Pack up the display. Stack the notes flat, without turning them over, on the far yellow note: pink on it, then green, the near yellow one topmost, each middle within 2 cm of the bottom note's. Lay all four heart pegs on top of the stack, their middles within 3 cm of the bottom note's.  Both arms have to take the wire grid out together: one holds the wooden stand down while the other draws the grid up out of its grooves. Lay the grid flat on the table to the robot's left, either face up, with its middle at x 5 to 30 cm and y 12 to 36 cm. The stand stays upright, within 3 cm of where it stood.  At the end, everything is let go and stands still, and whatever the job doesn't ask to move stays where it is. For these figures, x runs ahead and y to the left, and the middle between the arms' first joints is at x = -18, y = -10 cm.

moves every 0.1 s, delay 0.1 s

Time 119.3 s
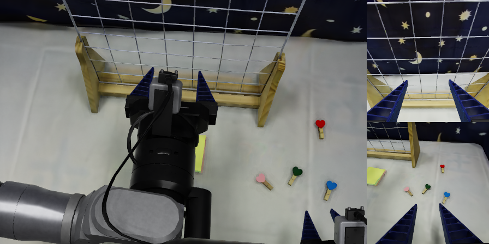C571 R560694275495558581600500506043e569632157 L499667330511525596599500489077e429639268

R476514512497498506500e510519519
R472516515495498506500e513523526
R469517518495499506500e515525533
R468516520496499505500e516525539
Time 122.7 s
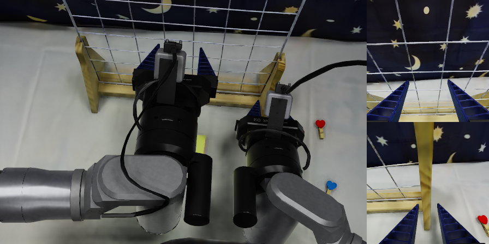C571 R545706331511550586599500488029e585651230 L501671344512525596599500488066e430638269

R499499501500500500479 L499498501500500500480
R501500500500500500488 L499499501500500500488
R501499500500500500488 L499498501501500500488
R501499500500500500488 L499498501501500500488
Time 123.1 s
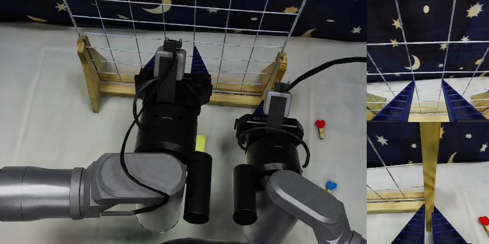C571 R545706332510551586599500488013e585651231 L501671344512526596599500488051e430638270

R501501500 L499496501
R501504500 L499494500
R501503500 L499486501
R501503499 L500480501
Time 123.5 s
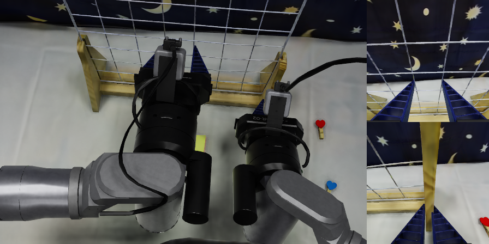C571 R544706332510550586599500489013e585651231 L501669344512526596599500487051e429637270

R501503499 L500467501
R501503499 L500457501
R501503499 L500452501
R501503499 L500452501e502493506
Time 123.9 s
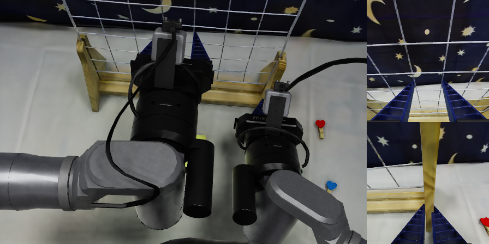C571 R544706332510550586599500489013e585651231 L501656344512526596599501488051e429633273

R502503499 L501452500e504495505
R502503498 L500454500
R502503498 L501453500
R502503498 L501452501
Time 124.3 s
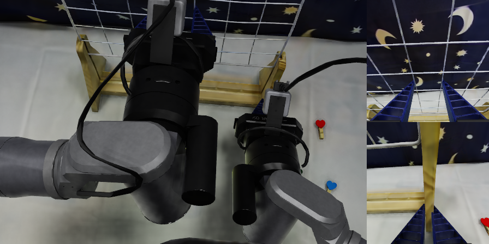C571 R544706332510550586599500489013e585651231 L500638344512526596599501488051e430629276

R502503498 L501456501e511491508
R502502499 L501461500e512494506
R502502499 L501479500
R502502498 L501492500
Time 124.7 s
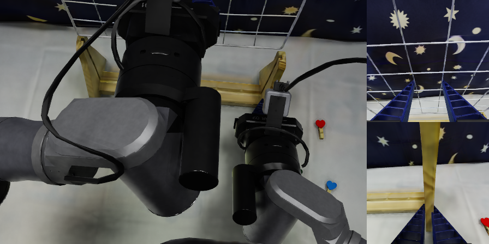C571 R544706332510550586599500489013e585651231 L500623344511526596599501488051e433625280

R501502498
R501502499
R501502499
R501502499
R501502499
R501502499
R501501499500500500524 L481498502498503500490
R501499499500500500524 L462496505496506500490
R499490485500500500518 L445494507496506500490
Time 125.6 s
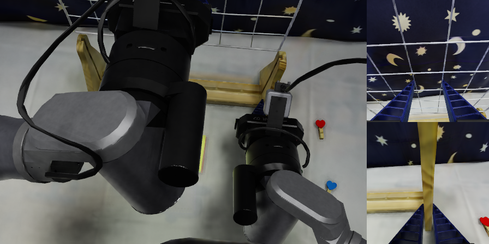C571 R545707332511551586599500488025e585651230 L496621344515528595599500484051e426623278

R493479472 L443495505496507501490
R500485472494497501486 L443507496492507502490
R511493479488496501485 L447517488488507503490e448482455
R521496492487497501492 L458530478485505505490e463486461
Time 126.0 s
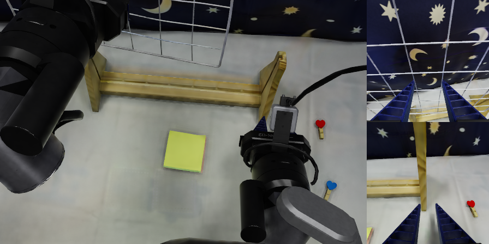C571 R547704321510558581599498489026e591649227 L473624345526539588596501472051e400615265

R521501499486496501500 L466536473484503505490
R524502503486496501500 L473541468483504506490
R523502503486496501500 L473542469484503506490
R525503503486496500500 L475543468483503506490
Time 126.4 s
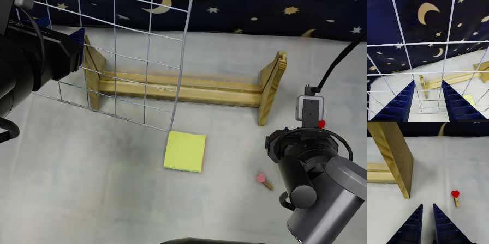C571 R556707317505574567600498494022e600641230 L460637335526559576594502466051e388609253

R525504503486496500500 L474543468483503506490
R525505503486497500500 L474542469483503506490
R525505503486497500500 L474543468483503506490e495497487
R521504504488497501500 L474543469483503506490e497502491
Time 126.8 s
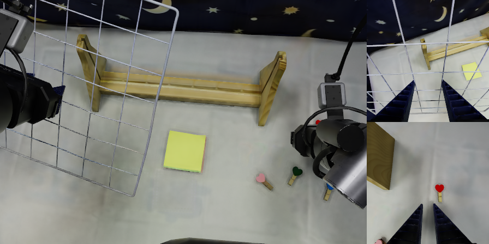C571 R568712314501590544600498501022e606631237 L448658319523581555591502459051e383604244

R517502505491498500500 L475544469481501506490
R508500505496499500500 L477543470481499506490
R501498504 L480541471482498506490
R497498503 L483539472482496505490
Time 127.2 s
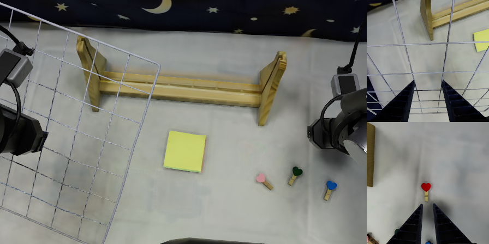C571 R575713314500595533600499502021e606627242 L438676306515594531591500458051e383606243

R496497503 L486538474481494505490
R496497503 L487537476481493505490
R497498503 L489536477482492505490
R497498503 L489535477482492506490
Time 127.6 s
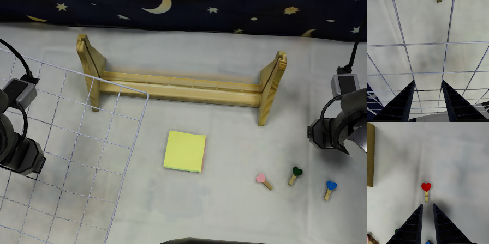C571 R575713315500595533600499503021e606627242 L432692295505600505594497466051e387614248

R498498502 L490535477482492506490
R499499501 L490540479483492505490
L491545481484492505490
L494538488491495503490
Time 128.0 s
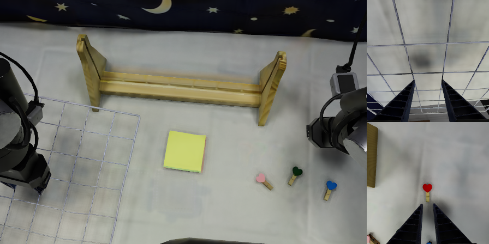C571 R574713315500594533600499503021e606627242 L428708287498598481597498477051e394623253

L497529495496498501490
L498517498
L499508498
L499502500500499500516e499495503
